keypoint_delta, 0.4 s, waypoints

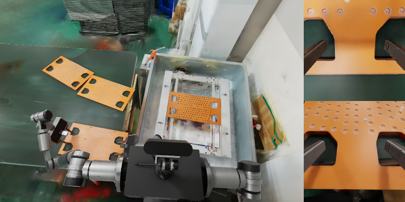R -229 1147 328, -77 63 13, 17 0 99, 77. L -584 1149 401, 25 97 -5, -18 0 -98, 77. Camera 1177, 1 85 53, 100 -1 0

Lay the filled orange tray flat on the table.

R550459505500501495503502504 L499453500500499496502499505
